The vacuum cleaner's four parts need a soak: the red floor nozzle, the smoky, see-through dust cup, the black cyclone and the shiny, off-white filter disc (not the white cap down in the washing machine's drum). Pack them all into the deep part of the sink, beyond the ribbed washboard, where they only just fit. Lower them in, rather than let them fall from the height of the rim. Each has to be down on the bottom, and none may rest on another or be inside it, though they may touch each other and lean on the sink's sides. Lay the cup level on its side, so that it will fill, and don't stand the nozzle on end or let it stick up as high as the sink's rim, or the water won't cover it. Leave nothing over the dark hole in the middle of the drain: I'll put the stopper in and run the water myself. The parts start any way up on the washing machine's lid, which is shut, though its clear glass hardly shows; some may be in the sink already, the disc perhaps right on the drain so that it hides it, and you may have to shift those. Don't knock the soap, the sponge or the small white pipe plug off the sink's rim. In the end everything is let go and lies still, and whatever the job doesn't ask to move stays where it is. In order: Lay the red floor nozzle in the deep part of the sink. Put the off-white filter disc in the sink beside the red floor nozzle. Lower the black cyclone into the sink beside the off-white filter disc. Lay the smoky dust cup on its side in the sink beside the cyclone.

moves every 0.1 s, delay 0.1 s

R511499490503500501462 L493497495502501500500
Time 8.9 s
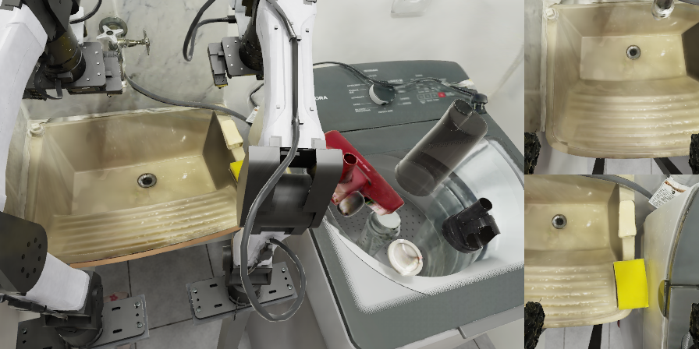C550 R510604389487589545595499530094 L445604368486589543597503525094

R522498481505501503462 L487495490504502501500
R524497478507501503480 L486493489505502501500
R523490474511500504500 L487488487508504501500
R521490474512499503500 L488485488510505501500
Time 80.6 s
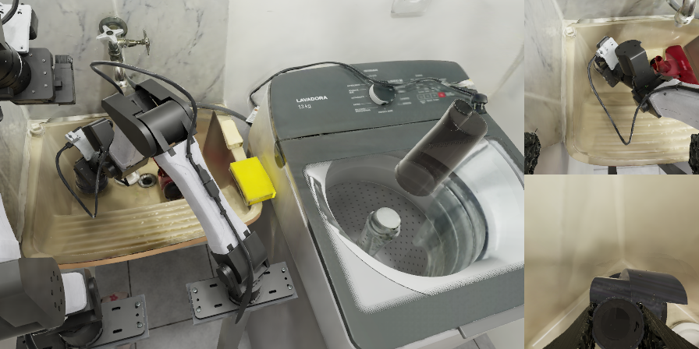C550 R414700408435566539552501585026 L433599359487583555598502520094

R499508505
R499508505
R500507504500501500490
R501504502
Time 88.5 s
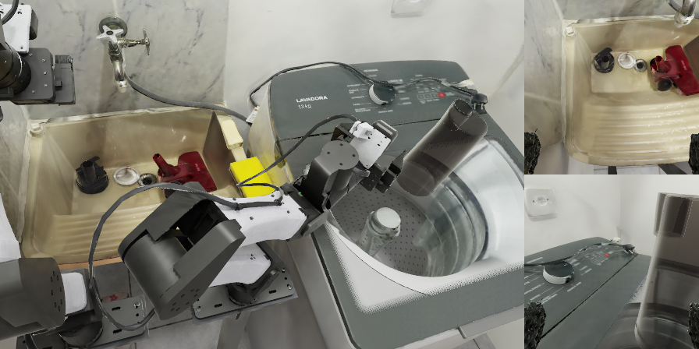C550 R583616374571491569570504429093 L433599359487583555598502520094

R509485487503501504500
R506488489502501503500
R507487487502502502500
R505487489502502501500
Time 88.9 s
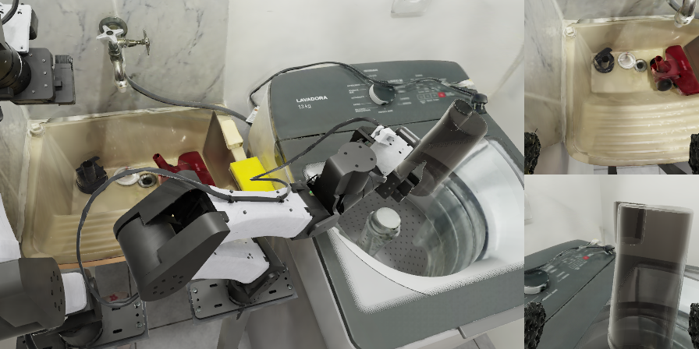C550 R589613368576493564565508424093 L433599359487583555598502520094

R503487492
R501488494501500500500
R501488495501500500500
R500489496501500500500
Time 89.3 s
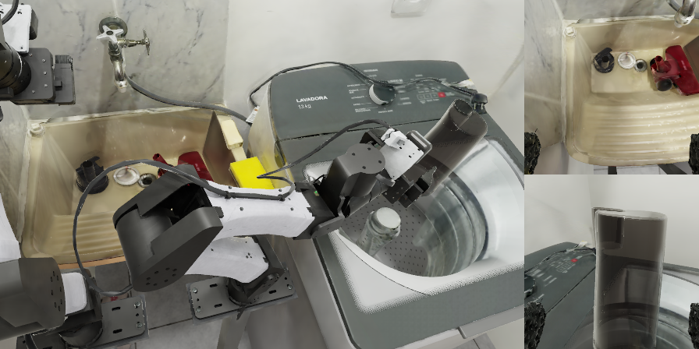C550 R592612364579494561561509421093 L433599359487583555598502520094

R501489495501501500500
R501490495
R500491497
R498492499
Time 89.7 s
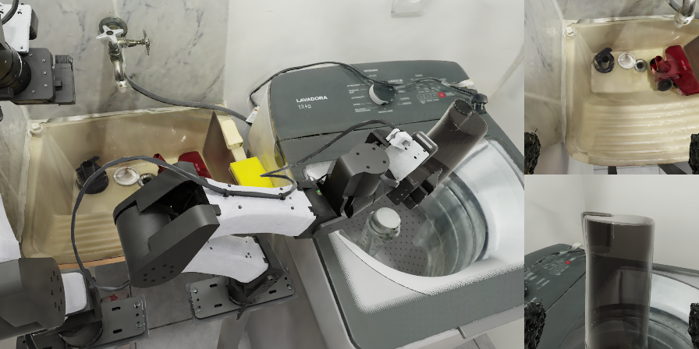C550 R594610362581494559559509420093 L433599359487583555598502520094

R497493501
R496493502
R496493502
R496493502
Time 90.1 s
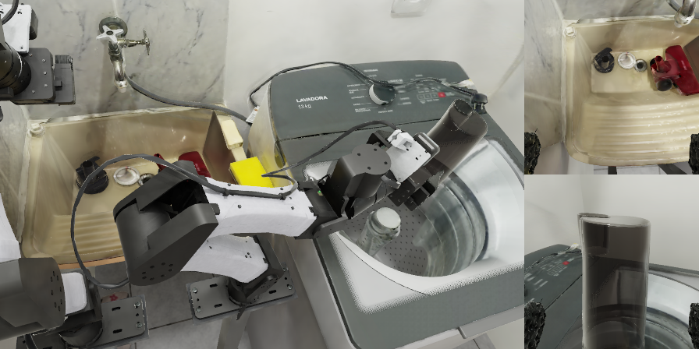C550 R594610362581494559559509420093 L433599359487583555598502520094

R496493502
R496494501
R497495500
R498496500
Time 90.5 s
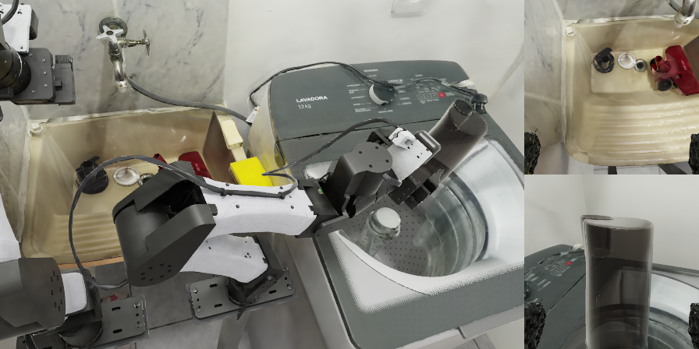C550 R593609362580494560560510421093 L433599359487583555598502520094

R499498500
hold
hold
R509505501502507499500
R518511502503514497500
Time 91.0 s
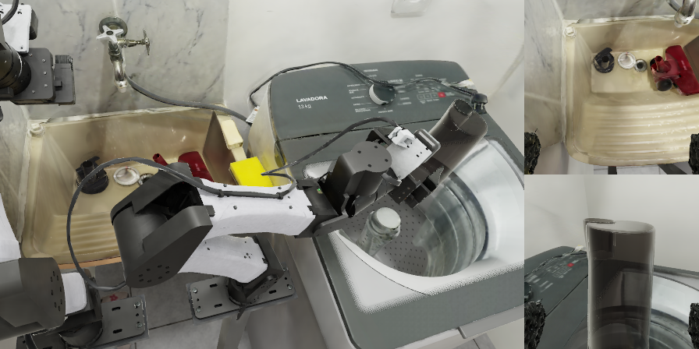C550 R593609362580493560560510421093 L433599359487583555598502520094

R526517511503516496500
R531523515503516496500
R525517509503515495500
R523507508504511493500
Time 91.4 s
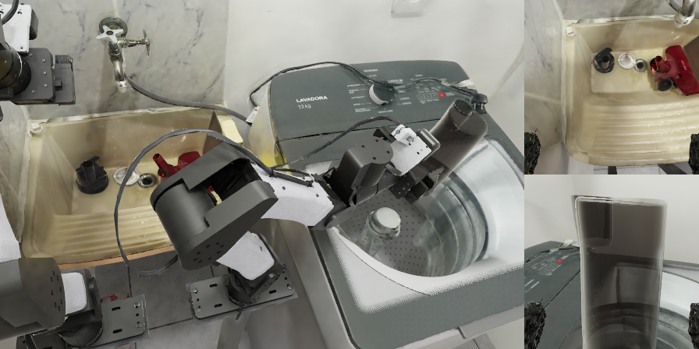C550 R600617369584497554554511416093 L433599359487583555598502520094

R521497509504507491500
R522498513503504493500
R515493511503503493500
R513489509503503493500
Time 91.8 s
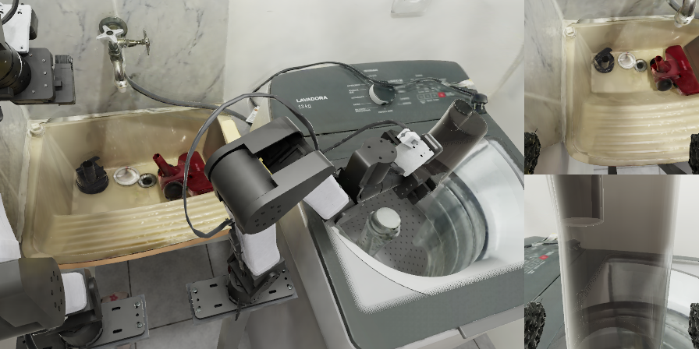C550 R607622373587496550550511414093 L433599359487583555598502520094

R513492507502503494500
R515497507501503496500
R514500506501503497500
R510500503501503497500
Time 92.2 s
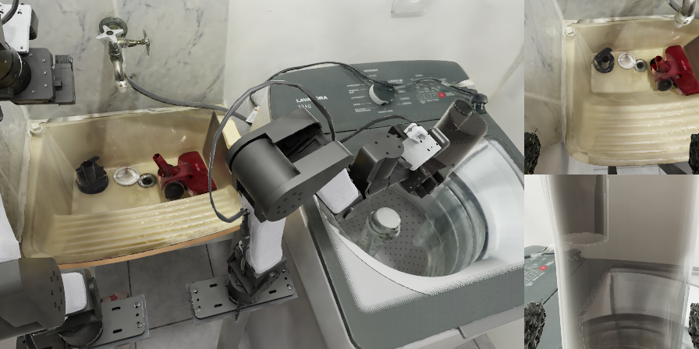C550 R611620376587493549550511414093 L433599359487583555598502520094

R509500502501503497500
R509500501500503497500
R510500502500503497500
R510501503500502498500
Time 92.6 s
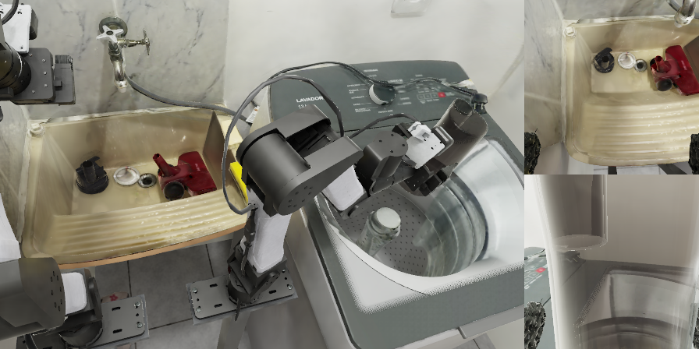C550 R614620378587492549550511414093 L433599359487583555598502520094

R508501503500502498500
R506502501
R504502500500502498500
R503502499500502498500
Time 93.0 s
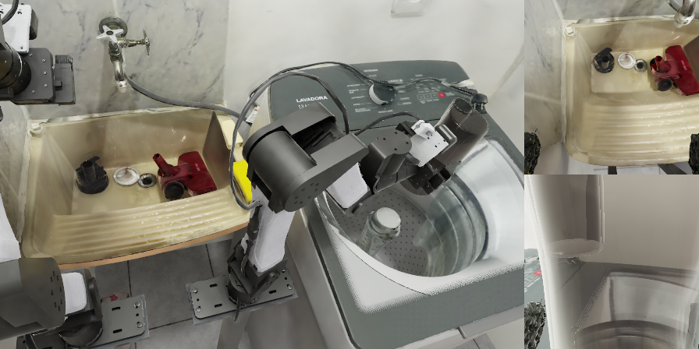C550 R616620379587492549549511414093 L433599359487583555598502520094

R503502499500502498500
R503502499500502498500
R502502499
hold
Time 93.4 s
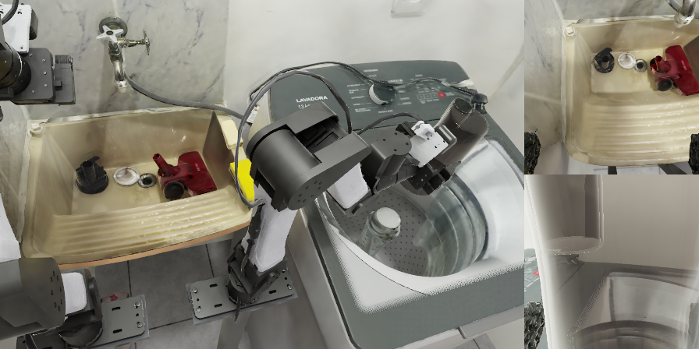C550 R616621379587492549549511414093 L433599359487583555598502520094

hold
hold
hold
R500503499
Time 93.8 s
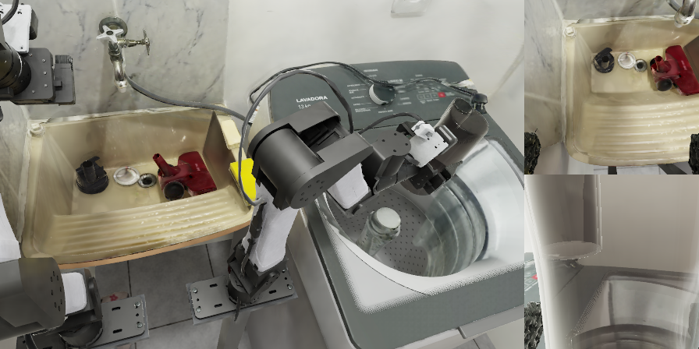C550 R616620379587490548549511413093 L433599359487583555598502520094

R500503500
R500503500
R500503500
R500503500499500501460
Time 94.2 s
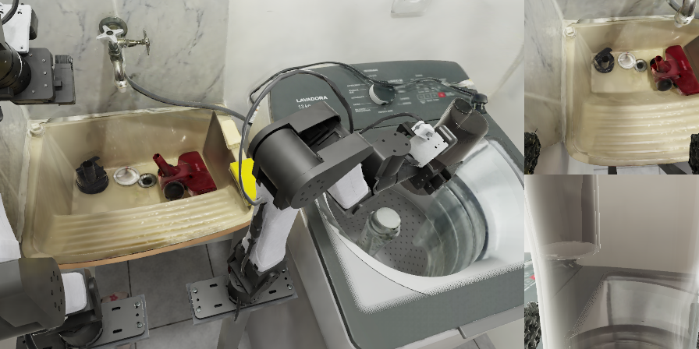C550 R616620378587490547548510413093 L433599359487583555598502520094

R499502500499500501460
R499502500499500501460
R499502500499500501460
R500502500499500501460
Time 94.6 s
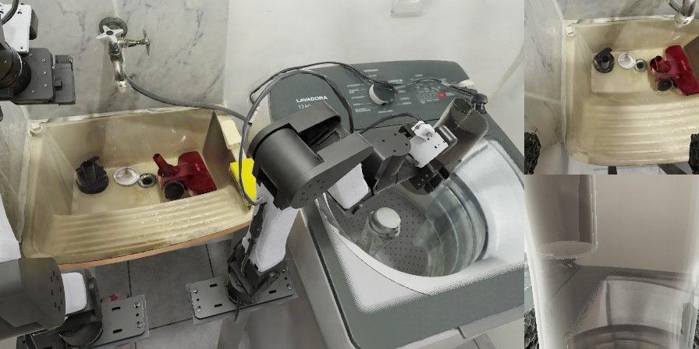C550 R617620378588490547548510413084 L433599359487583555598502520094

R500502500
R500502500
R499502500
R500502500
R500502500
R500502500
R500502500
R500502500
R500502500
R500502500
hold
R500502500
hold
R500490499497500500490
R500478498495499500490
R487472503491496498490
R475467509490493495490
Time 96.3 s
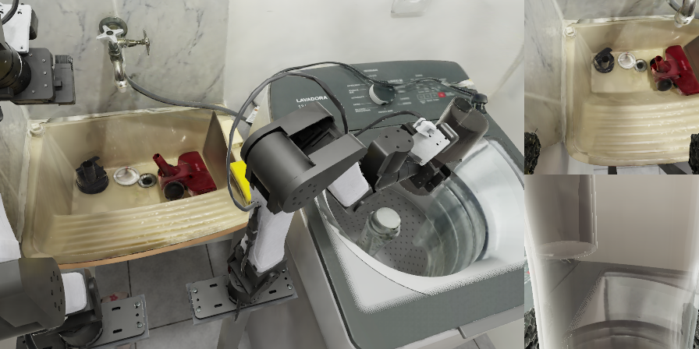C550 R616619378588495547547507412084 L433599359487583555598502520094

R468464513491491492490
R460464518492489489490
R456466519492487488490
R454469518492487488490
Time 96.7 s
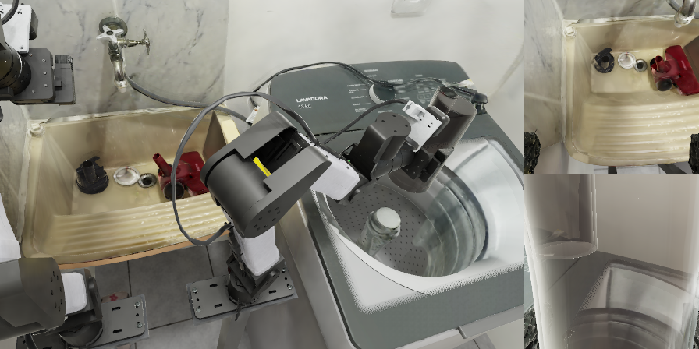C550 R607615380585501553553494415084 L433599359487583555598502520094

R452475515492487489490
R452480514491487490490
R455484512492488491490
R455485511492488491490
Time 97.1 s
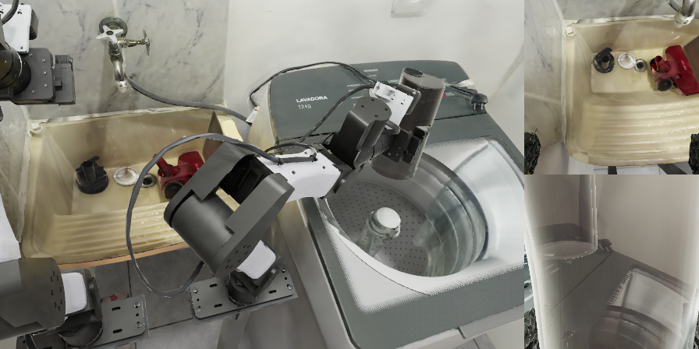C550 R593610385577504563563479425084 L433599359487583555598502520094

R455486510492488491490
R458486509493489491490
R459485507493490491490
R460485506493490491490
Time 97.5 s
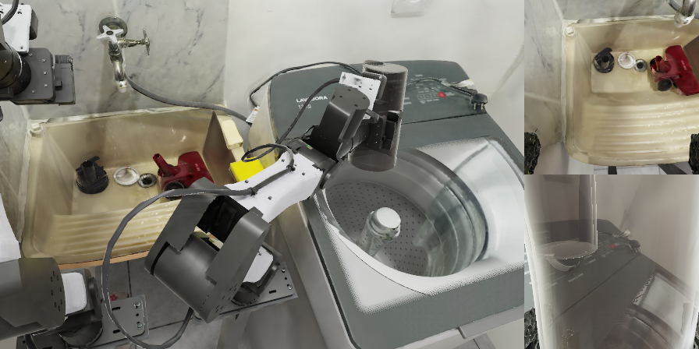C550 R578610389567510573572466439084 L433599359487583555598502520094

R464483505495491492490
R463479505496490491490
R462475505497490491490
R465470505499491491490
